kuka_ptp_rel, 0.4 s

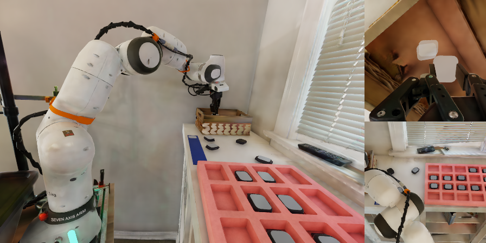R joints 23 26 -3 -77 6 119 70, 708 285 108, 23 17 -96, 76 59 28, 34. Camera 150 -474 286, 39 89 -26, 92 -38 7

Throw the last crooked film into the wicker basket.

PTP_REL {A1 0.42, A2 -0.93, A3 -0.08, A4 -5.47, A5 -0.67, A6 6.25, A7 3.43}
GRIP(0.0)
